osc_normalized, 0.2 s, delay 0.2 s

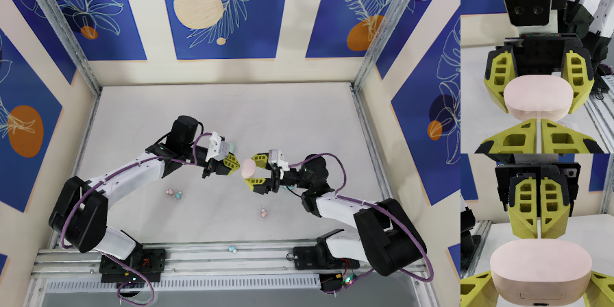R 215 -65 201, 17 98 0, 98 -17 -2, 58. L 221 -25 222, -16 -94 -29, -99 16 2, 0. Camera -179 -9 961, 52 0 -86, -2 -100 -1

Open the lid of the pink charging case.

[0.000, 0.000, 0.000, 0.000, 0.000, 0.000, 0.62, -0.007, -0.040, 0.010, -0.053, 0.022, -0.040, 1.00]
